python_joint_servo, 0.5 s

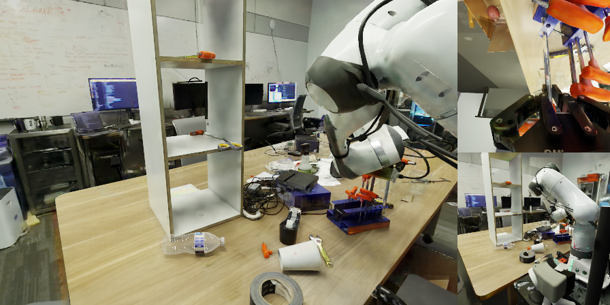R joints 24 51 -65 -132 26 177 42, 394 -510 215, -5 -72 -69, 100 -2 -5, 10. Camera 86 453 536, 78 -56 -28, -59 -81 0
arm.servo_j([0.418, 0.889, -1.142, -2.296, 0.448, 3.096, 0.731])
arm.gripper.move(0.010)

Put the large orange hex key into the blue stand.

arm.servo_j([0.482, 0.963, -1.162, -2.319, 0.472, 3.116, 0.775])
arm.gripper.move(0.000)
